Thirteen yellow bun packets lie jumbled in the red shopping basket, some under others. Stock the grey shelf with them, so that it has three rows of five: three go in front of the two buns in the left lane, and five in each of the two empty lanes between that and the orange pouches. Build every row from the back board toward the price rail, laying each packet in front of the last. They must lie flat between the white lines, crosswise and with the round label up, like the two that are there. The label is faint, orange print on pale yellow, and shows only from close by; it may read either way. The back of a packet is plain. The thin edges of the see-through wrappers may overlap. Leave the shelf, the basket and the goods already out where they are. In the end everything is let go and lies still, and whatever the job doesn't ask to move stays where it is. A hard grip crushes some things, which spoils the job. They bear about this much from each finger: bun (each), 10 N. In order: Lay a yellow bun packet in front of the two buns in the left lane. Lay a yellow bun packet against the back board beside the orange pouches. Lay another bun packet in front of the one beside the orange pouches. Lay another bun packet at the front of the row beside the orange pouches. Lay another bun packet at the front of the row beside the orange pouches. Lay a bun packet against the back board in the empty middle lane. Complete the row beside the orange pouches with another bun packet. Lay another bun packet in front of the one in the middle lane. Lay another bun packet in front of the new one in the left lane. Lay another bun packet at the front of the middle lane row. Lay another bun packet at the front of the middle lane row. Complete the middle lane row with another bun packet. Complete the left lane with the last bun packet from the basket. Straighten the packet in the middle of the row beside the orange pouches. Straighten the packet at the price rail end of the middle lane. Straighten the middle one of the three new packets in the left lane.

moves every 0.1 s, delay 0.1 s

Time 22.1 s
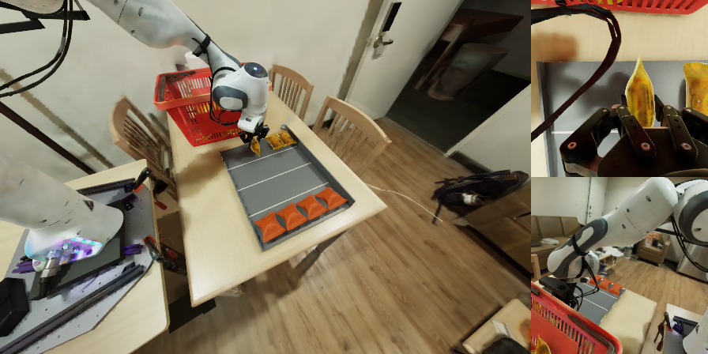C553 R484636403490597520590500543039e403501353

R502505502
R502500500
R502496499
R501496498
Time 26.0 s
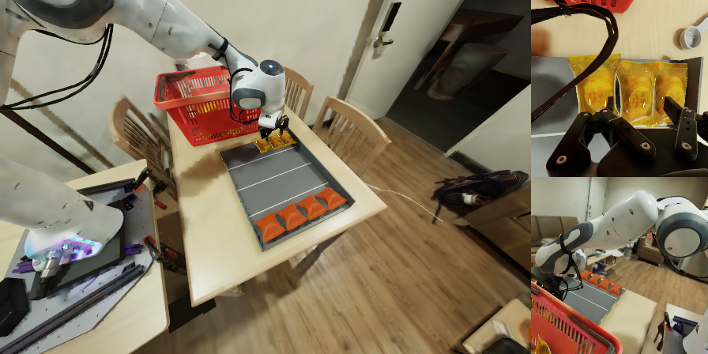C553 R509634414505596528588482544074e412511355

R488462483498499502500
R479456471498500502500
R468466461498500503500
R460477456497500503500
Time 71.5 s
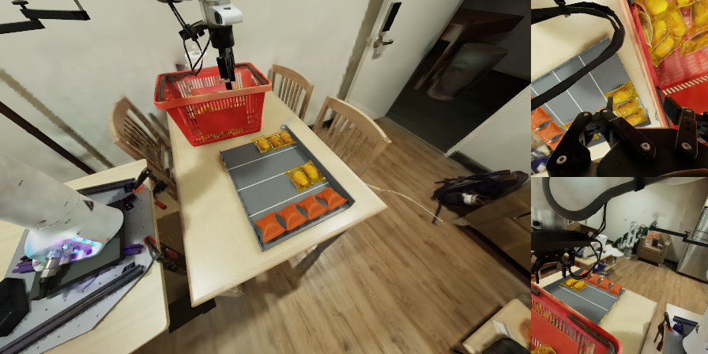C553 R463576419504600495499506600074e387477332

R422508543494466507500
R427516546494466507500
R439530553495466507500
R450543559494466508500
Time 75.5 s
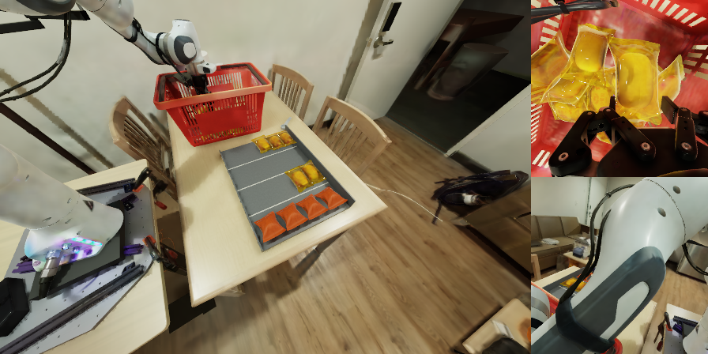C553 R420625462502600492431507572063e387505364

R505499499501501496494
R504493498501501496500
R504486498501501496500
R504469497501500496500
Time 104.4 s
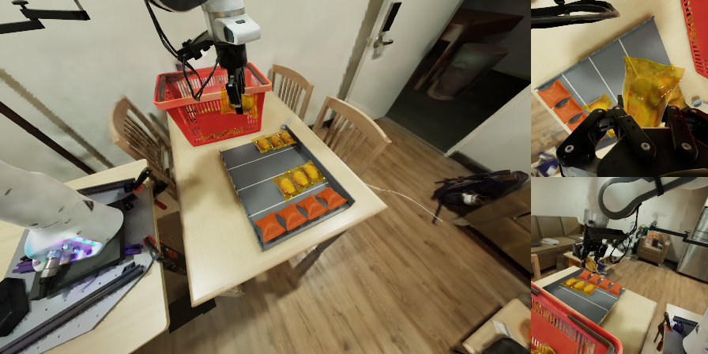C553 R480575376503600499505500600049e384470311

R534573447495543496500
R535573447494543495500
R535574447494543495500
R536574448495543495500
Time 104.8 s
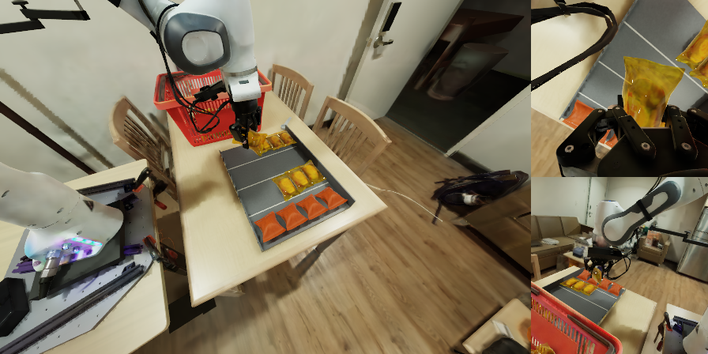C553 R488599357504600495551502586049e392473316

R535575450495542495500
R535576452496541495500
R530573464496532495500
R526570475496524496500
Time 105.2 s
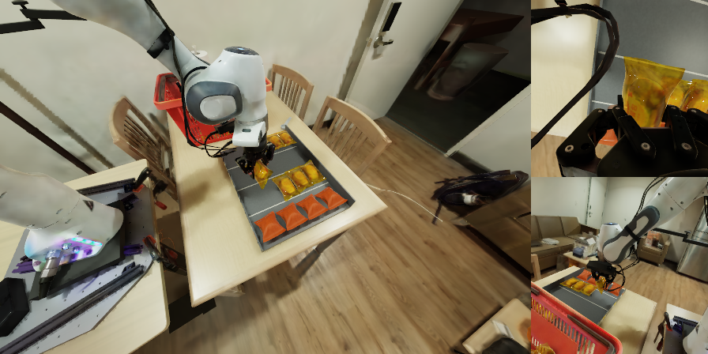C553 R494621341505599491581501559049e403480323

R521558489497514497500
R519547499497508498500
R517535505498505499500
R515528507499503499500
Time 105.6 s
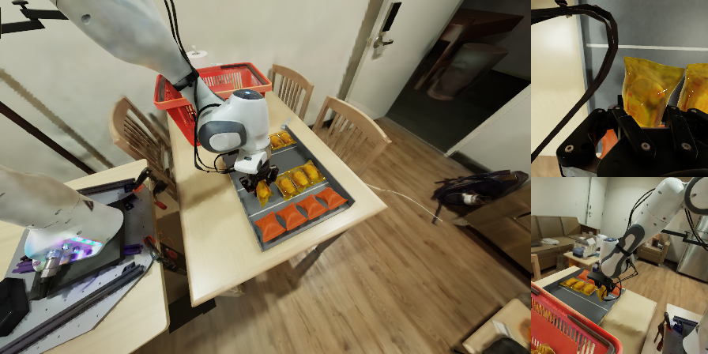C553 R496637335506599488588501547049e413489329

R515518507
R514512506
R513507505
R512505506
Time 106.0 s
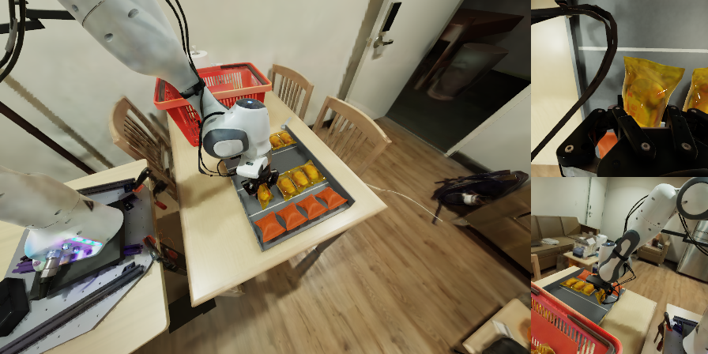C553 R497642335506599487589501546049e415492331

R511505506
R511505506
R509505505
R506505503
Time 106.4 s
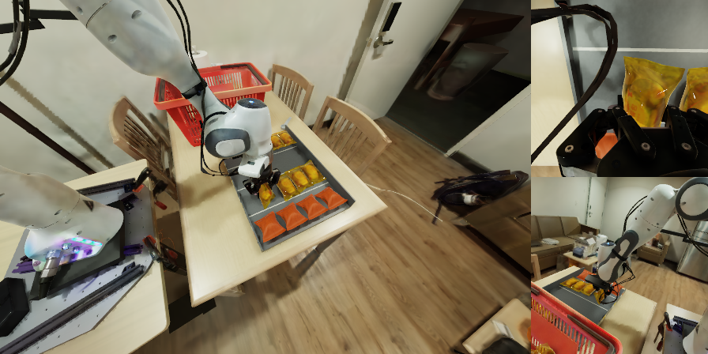C553 R499642336507599488589500545049e416493331

R503503501
hold
R499499499
R498498499
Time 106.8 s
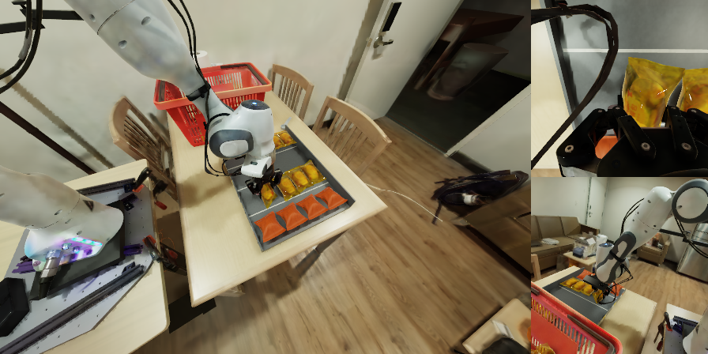C553 R500643337507599487590500545049e417495332

R498498499
R498499499
R498499499
R498499499
R498498499
R498498499
R498498499
R498498499500500500526
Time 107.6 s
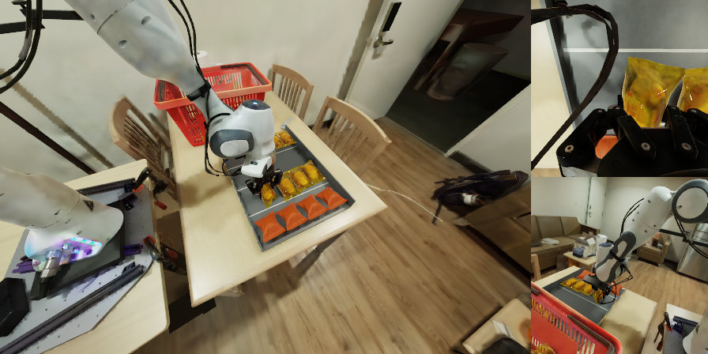C553 R500643337506599487590500544049e417495332

R498498499500500500526
R498494500500500500522
R498490500500500500513
R499468500502500496500
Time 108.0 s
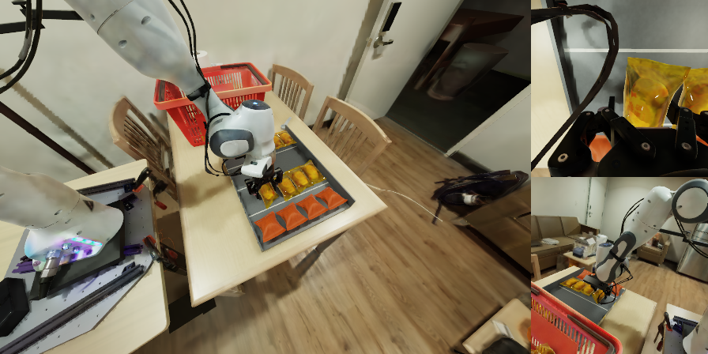C553 R500643337506599487590501544072e417494332

R500447499504499492500
R507452504504499490500
R512464510504499490500
R517486516504499491500
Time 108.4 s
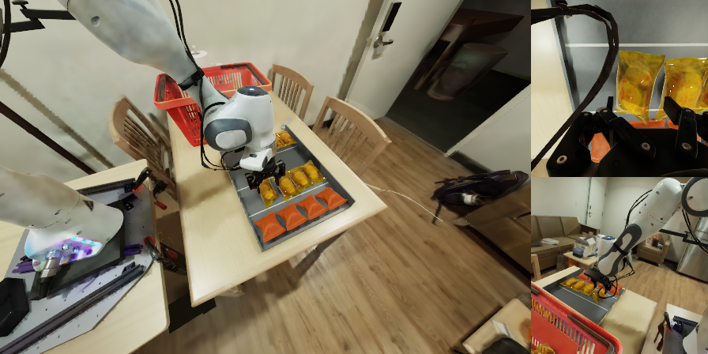C553 R503633338511599490590494544074e413489329

R523504518503499491500
R520516515502500493500
R517522512501500495500
R520521511501501496500
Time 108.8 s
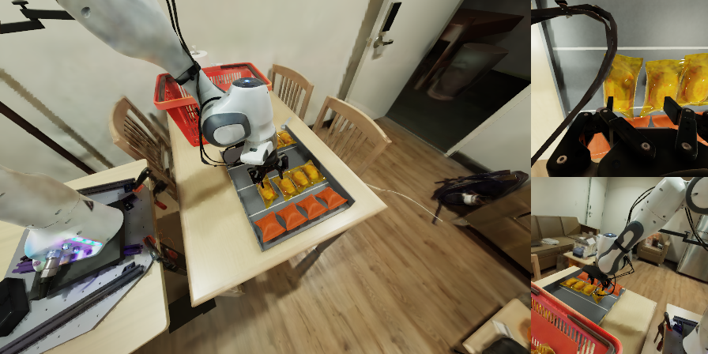C553 R506630341517598493589488545074e412488329

R524517511501501497500
R528513512501501497500
R530512513
R529515513
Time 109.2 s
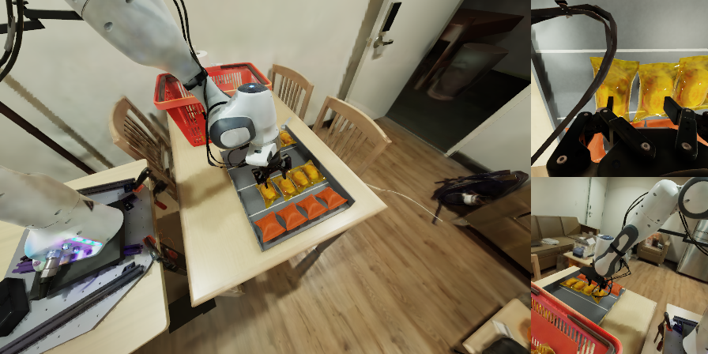C553 R511633344519598493588486545074e415492331

R528517514
R523515512
R518512510
R511503507
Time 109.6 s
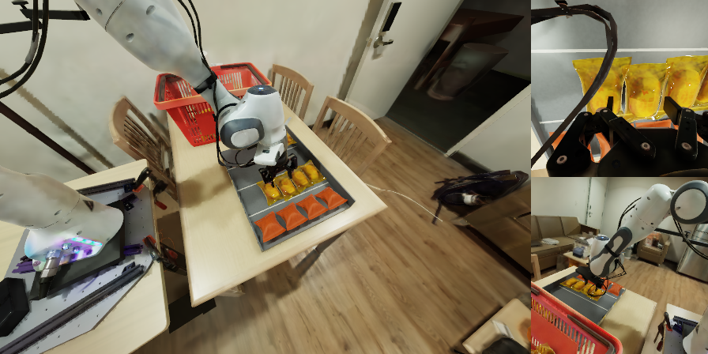C553 R516635346520598493588485545074e418496332

R506497506
R502484505
R498472504
R487458499
